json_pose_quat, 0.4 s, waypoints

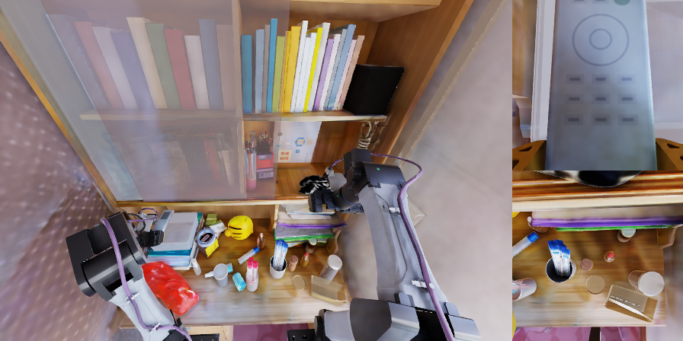R 280 -255 483, 47 2 -88, -1 -100 -2, 93. L 363 444 211, 59 -1 -81, 0 -100 1, 51. Camera -95 13 896, 82 -5 -57, -4 -100 2
{"right": {"position": [0.280, -0.255, 0.483], "rotation": [0.010, -0.970, 0.010, -0.243], "gripper": 0.093}, "left": {"position": [0.363, 0.444, 0.211], "rotation": [0.005, 0.951, 0.004, 0.308], "gripper": 0.051}}

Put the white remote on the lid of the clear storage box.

{"right": {"position": [0.280, -0.254, 0.484]}, "left": {"position": [0.367, 0.444, 0.219], "rotation": [0.008, 0.946, -0.005, 0.324], "gripper": 0.009}}
